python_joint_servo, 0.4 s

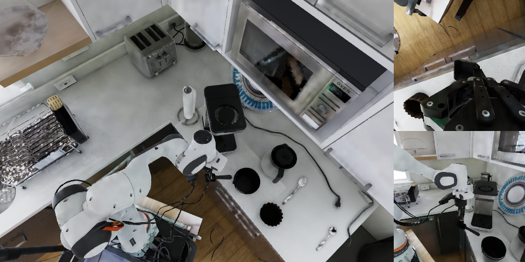R joints -38 -23 6 -143 -9 120 29, 336 -251 392, -10 -16 -98, 82 54 -17, 1. Camera 59 -294 1513, 38 15 -91, 36 -93 0
arm.servo_j([-0.661, -0.396, 0.108, -2.487, -0.164, 2.099, 0.500])
arm.gripper.move(0.001)

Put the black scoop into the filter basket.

arm.servo_j([-0.746, 0.186, -0.059, -1.745, 0.090, 1.522, 0.217])
arm.gripper.move(0.000)
